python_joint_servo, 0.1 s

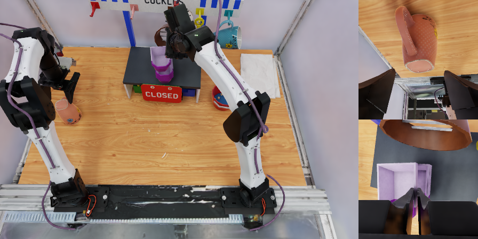R joints 33 123 132 -52 9 28, 474 -14 247, 68 27 -68, 12 -96 -26, 6. L joints 14 126 120 -89 -3 23, 352 416 126, -12 2 -99, -15 -99 0, 84. Camera -112 -39 855, 46 -1 -89, 0 -100 2
right.servo_j([0.568, 2.149, 2.311, -0.908, 0.152, 0.490])
right.gripper.move(0.006)
left.servo_j([0.246, 2.196, 2.088, -1.561, -0.045, 0.395])
left.gripper.move(0.084)

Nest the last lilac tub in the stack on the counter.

right.servo_j([0.554, 2.141, 2.285, -0.894, 0.160, 0.498])
right.gripper.move(0.000)
left.gripper.move(0.085)
